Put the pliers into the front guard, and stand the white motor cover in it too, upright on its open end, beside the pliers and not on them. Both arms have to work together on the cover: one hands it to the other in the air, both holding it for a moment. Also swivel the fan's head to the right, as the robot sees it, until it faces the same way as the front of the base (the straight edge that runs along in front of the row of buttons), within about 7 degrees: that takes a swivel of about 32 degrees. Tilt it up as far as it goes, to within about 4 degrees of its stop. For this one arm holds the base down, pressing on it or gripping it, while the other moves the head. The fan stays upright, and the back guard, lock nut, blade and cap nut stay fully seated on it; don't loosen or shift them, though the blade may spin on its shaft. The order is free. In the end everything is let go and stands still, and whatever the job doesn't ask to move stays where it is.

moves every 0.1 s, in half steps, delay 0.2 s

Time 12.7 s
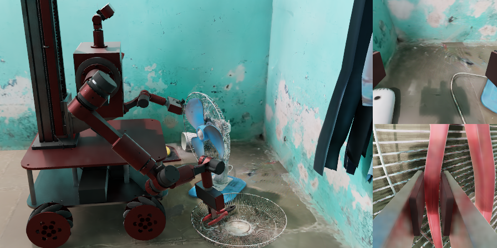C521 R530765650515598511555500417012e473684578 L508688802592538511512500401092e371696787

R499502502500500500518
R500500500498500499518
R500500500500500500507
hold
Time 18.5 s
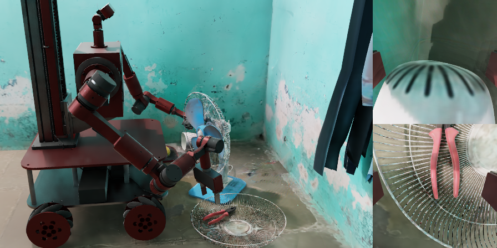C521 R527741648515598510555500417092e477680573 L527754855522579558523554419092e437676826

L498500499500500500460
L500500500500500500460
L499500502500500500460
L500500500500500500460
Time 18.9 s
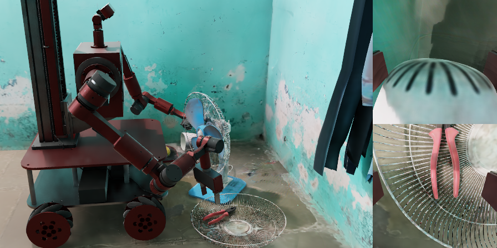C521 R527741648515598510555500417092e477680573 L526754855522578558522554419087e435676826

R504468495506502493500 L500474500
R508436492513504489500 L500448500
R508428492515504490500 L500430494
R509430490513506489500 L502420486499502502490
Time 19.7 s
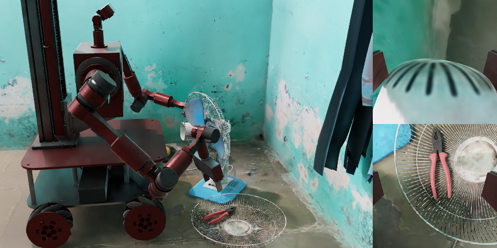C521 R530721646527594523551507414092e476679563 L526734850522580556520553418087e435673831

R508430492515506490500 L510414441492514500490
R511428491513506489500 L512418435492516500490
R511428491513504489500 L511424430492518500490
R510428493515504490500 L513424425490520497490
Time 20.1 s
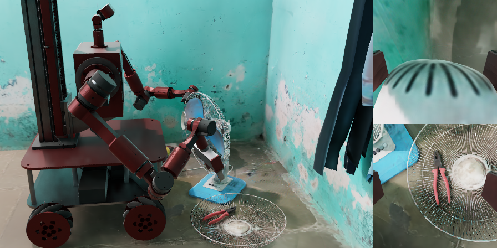C521 R532705644535588532548513413092e476677558 L528714839526582550513548414087e439669833

R510426493515506490500 L513428423490522497490
R510428494515506490500 L513430423492524498490
R511428497515506490500 L514430421490524497490
R511428497513506489500 L514430419490522497490
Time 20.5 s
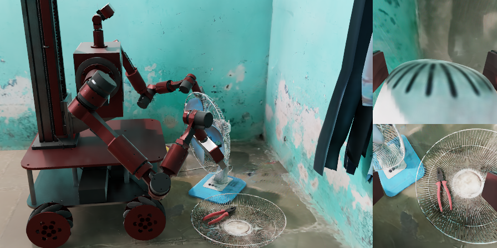C521 R534690642543581541545520413092e476676554 L530698823534585540500543410086e444666831

R511428499513506489500 L514430419490524497490
R511428499515506490500 L514430419490524497490
R512428501515506490500 L514430421490522497490
R513426504515506490500 L514430419490524497490
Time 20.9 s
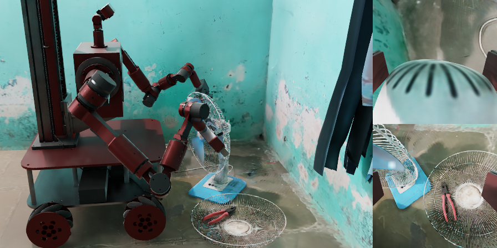C521 R536674642551572547543526413092e478673553 L533683806541587527484536408086e453662827

R513426506515504490500 L514428419490524497490
R513428506514504487500 L512428418490524499490
R512428508514506487500 L512430418490524497490
R512428510515506490500 L512430418490524497490
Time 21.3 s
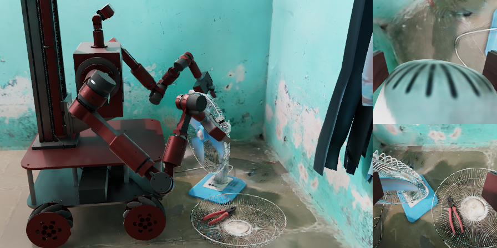C521 R539658642558562552542532415092e481671554 L536668788546588513468530410086e463656821

R513428512515506490500 L514428419490524497490
R513428512515506490500 L514428419490524497490
R513426512513504489500 L512428418490522497490
R515428514513504489500 L512428418490522497490
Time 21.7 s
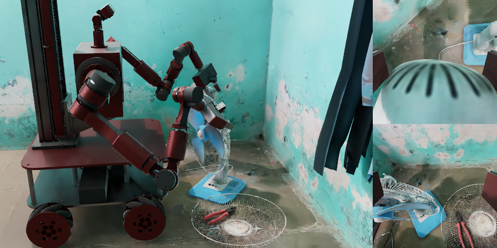C521 R542643645565551556540539417092e486668558 L538653770548587497452524415086e473647812

R514428516515506490500 L512428420490524497490
R515428514515506490500 L512428418488524497490
R515428514515506490500 L512428418488524497490
R514428516513506489500e520490549 L512428418490524497490
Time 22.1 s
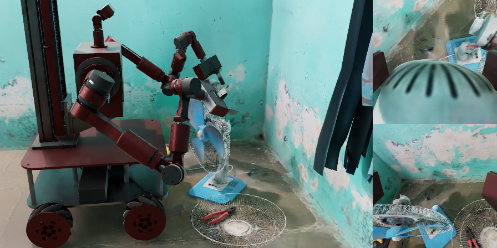C521 R546625648572538558540545420092e492664565 L541636751548586481437518425086e481636802

R512428516513504489500e518490555 L510428418490522497490
R512428516515504490500 L510428418490524497490
R508460508508504494500 L507458454494514498490
R501490502 L501488490e503496480
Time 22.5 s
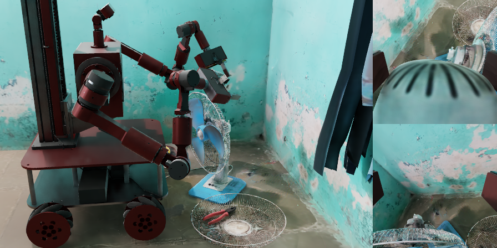C521 R548611651577527559541550424091e495662572 L544623735545583468426514434086e486627795

Le499504487
hold
hold
hold
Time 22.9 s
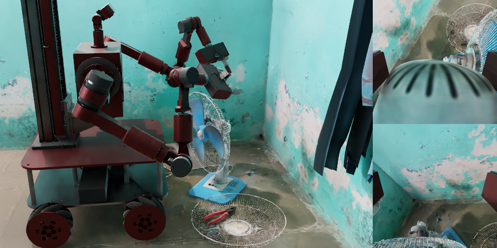C521 R549608651578524558541551424091e497661575 L544618731544582464424514437086e488624791

L501500498e501500498
L503502488500506500490e500500494
L505502474499516498490e501502490
L506500462497522497490e500504485
L509502453495526495490e500506479
L512502441494530492490e500508477
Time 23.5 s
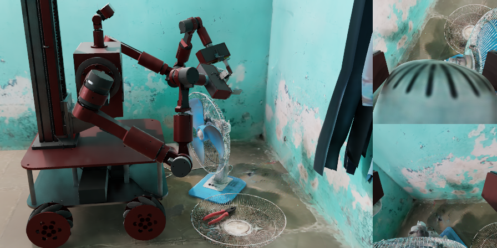C521 R549608651578524558541551424091e497661575 L545618728542582461419515443086e488624789

L512500435492532492490e499508473
L510498428489536489490e498508470
L511498422487538486490e498510468
L512494420485538486490e498508464
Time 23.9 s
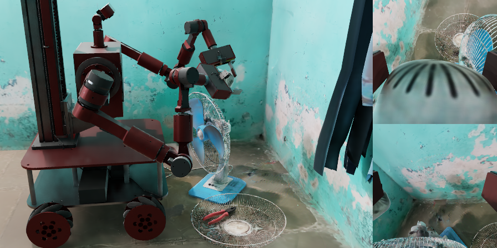C521 R549608651578524558541551424091e497661575 L548619715536577447409518463086e488626784

L512492418484538483490e498508462
L513490416483536481490e496508463
L512490418481532478490e496508463
L514488421479530478490e494510463
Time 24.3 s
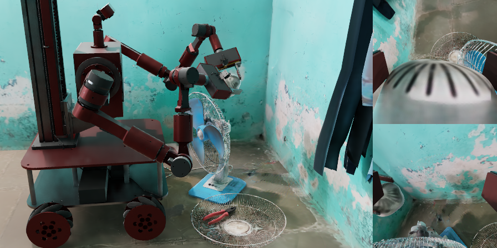C521 R549608651578524558541551424091e497661575 L551617697527566430405528489086e487628777

L515486425480528476490e494508461
L514486429480524476490e494508463
L514486433480520476490e493508465
L515488440479516478490e493508467
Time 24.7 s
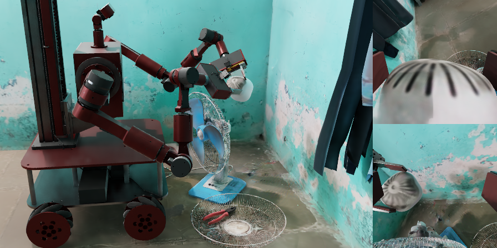C521 R549608651578524558541551424091e497661575 L554614681520550416411545505086e486629769

L513490446481512478490e492508471
L513490452485508479490e493506473
L511492460486506484490e494502476
L510494465487506486490e494502478
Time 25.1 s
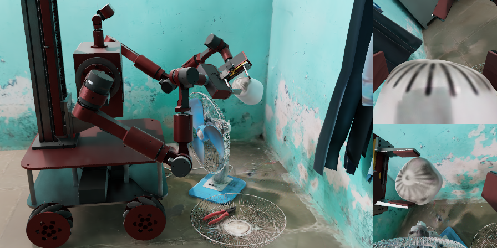C521 R549608651578524558541551424091e497661575 L557612668517534407421561508086e484631762

L509496474491504487490e495502482
L507498481494502492490e497502489
L503498488495500495490e498502493
L501498496e499502498
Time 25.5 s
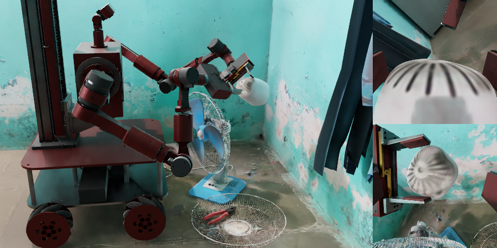C521 R549608651578524558541551424091e497661575 L560611661517524404429570505086e483631758

hold
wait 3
R511502505
R522504512
R523504515
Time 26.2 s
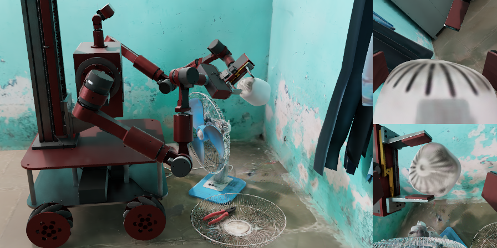C521 R550608652578524558541551424091e497661575 L560610661517522404430571504086e483631757

R522502512502498501500e492512529
R522502512e491514533
R518504511
R514504510
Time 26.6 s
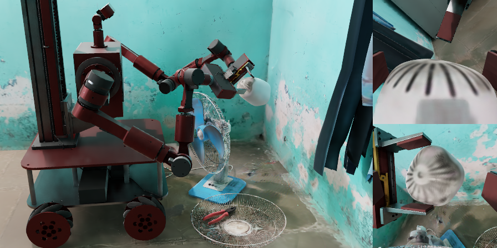C521 R555608655577524559541552425091e496662578 L560610661517522404430571504086e483631757

R513506512
R511506511e493510525
R510506509e492510529
R510506509
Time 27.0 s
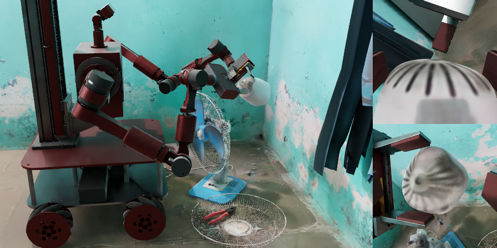C521 R558609657577523559541552425091e495663581 L560610661517522404430571504086e483631757

R510504507
R509504507
R507504506
R503502503e494506523
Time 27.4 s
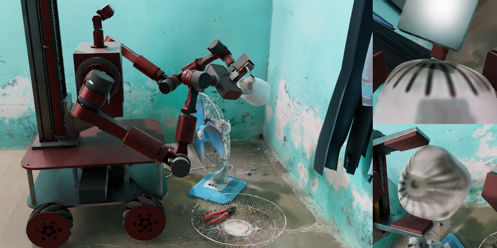C521 R560610658577523559541552425091e494665584 L560610661517522404430571504086e483631757

R503502503e493508525
R504504507
R505504505
R503504505
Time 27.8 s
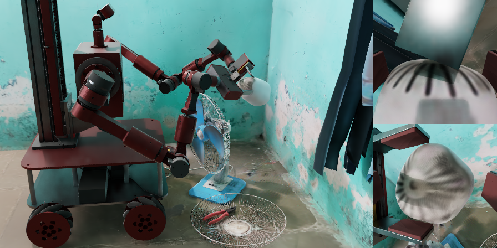C521 R561611660577524559541552425091e493666587 L560610661517522404430571504086e483631757

R503504505
R503504505e493506519
R503502503e492506521
R503502505
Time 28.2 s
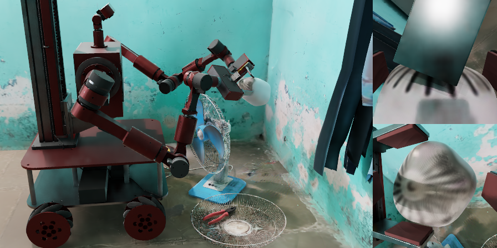C521 R562611660577523559541552425091e492666588 L560610661517522404430571504086e483631757

R503504505
R503504505
R503504503
R503504503
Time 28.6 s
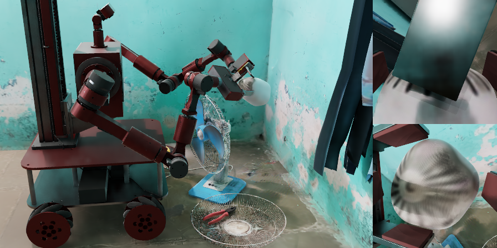C521 R562612661577523559541552425091e491667591 L560610661517522404430571504086e483631757

R503504505e495504517
R501502502e495504519
R499500502500498500460
R500500500500498500460
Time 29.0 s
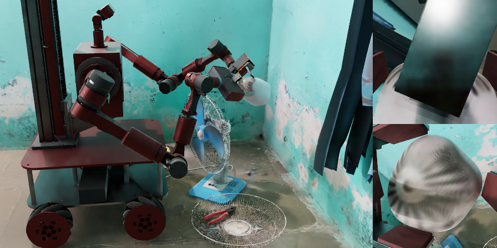C521 R563613662577523559541552425091e491668592 L560610661518522404430571504086e483631757

R500500500500500500460
R500500500500500500460
R500500500500500500460
hold
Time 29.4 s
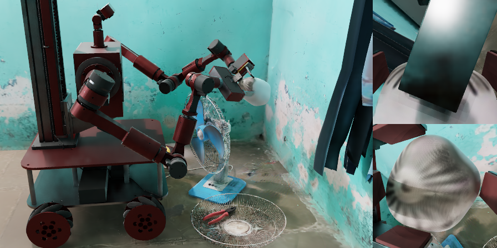C521 R563613662577524559541552425088e490668593 L560610661518522404430571503085e483631757

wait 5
L498500499500500500514
L500500500500500500509
hold
hold
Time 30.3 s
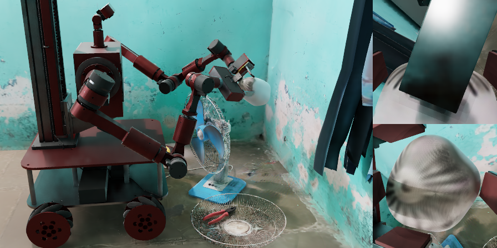C521 R563613662577524559541552425088e490668593 L560610661518522404430571503092e483632757

hold
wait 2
L497496510
L493490519
L492490521
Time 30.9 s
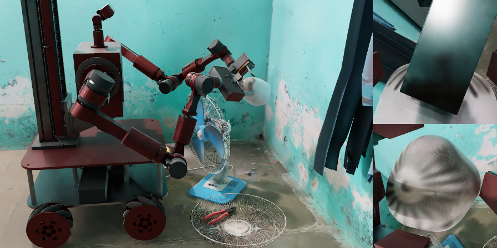C521 R563613662577524559541552425088e490668593 L560610661518522404430571503094e483632757

L492468543
L488444565
L490438574
L490436574
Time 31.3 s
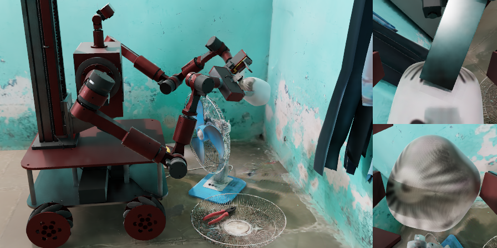C521 R563613662577524559541552425088e490668593 L558605668517522404429571503094e484632761

L487434575
L488434573
L490434574
L488434573
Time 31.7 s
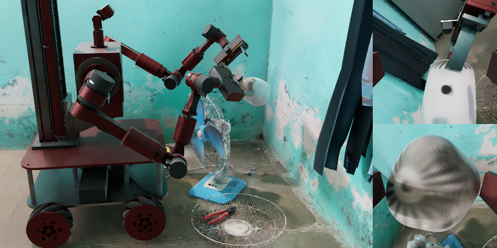C521 R563613662577524559541552425088e490668593 L555591684517522404429571503094e486627771

L493462542
L499490510
hold
hold
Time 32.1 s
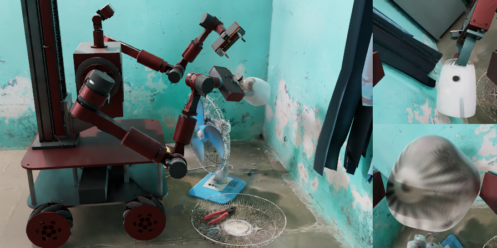C521 R563613662577524559541552425088e490668593 L553579696518521404430572503094e488621778

hold
R505510497498500501490e500500500
R517536490489500503490e494506498
R530572481479502507490e485516496
R537608473472502511490e477524494
R539638463467498514490e470530489
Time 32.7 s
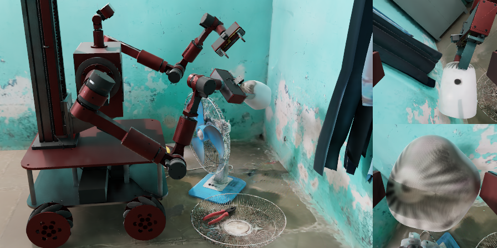C521 R565618661577528558541548422088e489670593 L553579696518521404430572503094e488621778

R535666456462494518490e464534488
R523688448457492521490e460534489
R507702444454488523490e456536488
R492708440456484525490e454534487
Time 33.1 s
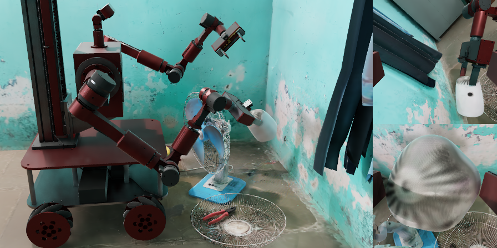C521 R573650653571551549539529413087e482676591 L553579696518521404430572503094e488621778

R474706437459480528490e454532487
R457696438463476529490e456530488
R444680441467476528490e458526488
R440656448473478524490e460524489
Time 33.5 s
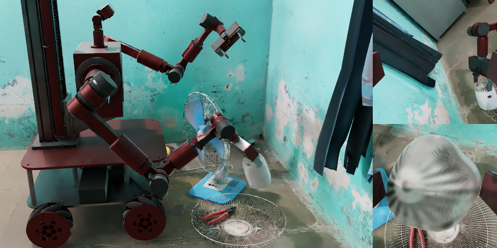C521 R569699638550580534551505414087e471683588 L553579696518521404430572503094e488621778

R441626457478480521490e465518490
R453590466485484517490e477512494
R472552480493492510490e487508496
R490520493e494504498
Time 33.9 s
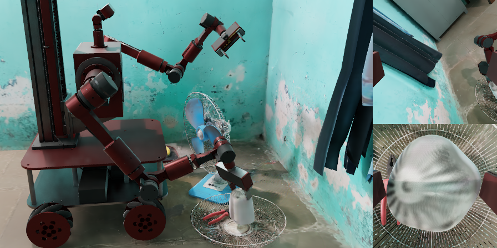C521 R557728628531592526563500423087e465687586 L553579696518521404430572503094e488621778

R498504499
hold
hold
hold
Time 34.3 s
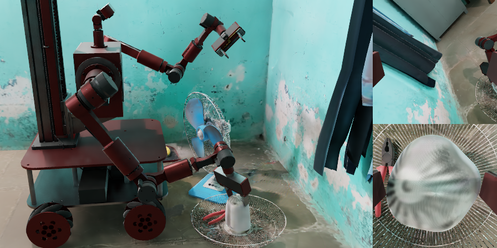C521 R556730627529592525564500423087e463688586 L553579696518521404430572503094e488621778

R500512500
R500524500
R500528500
R500520500
R500514500
R500506500500500500514
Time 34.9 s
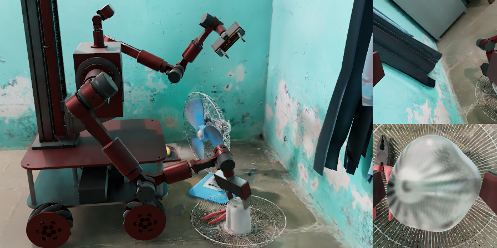C521 R556734627530592525564500423087e462688586 L553579696518521404430572503094e488621778

R500500500500500500505
hold
hold
hold
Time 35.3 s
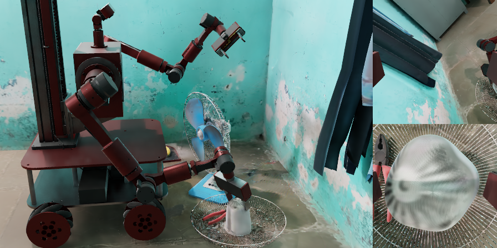C521 R556735627530592525564500423093e462689585 L553579696518521404430572503094e488621778

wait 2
R500486500
R500470500
R488438499
R476410497
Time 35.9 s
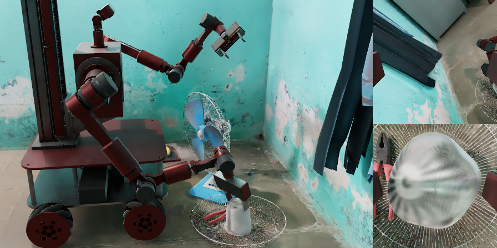C521 R555734627529592525564500423092e462689585 L553579696518521404430572503094e488621778

R457420492501492498460
R441436488501482498460
R435442486500482500460
R437442487500482500460
